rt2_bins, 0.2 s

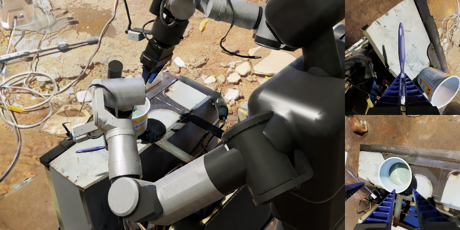R 529 6 154, 26 33 -91, 23 -93 -27, 40. L 468 204 75, 35 -8 -93, 82 -46 34, 10. Camera -329 793 1063, 51 -54 -67, -72 -69 0

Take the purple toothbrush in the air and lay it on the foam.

0 134 125 115 114 116 123 144 136 134 109 125 148 178 255
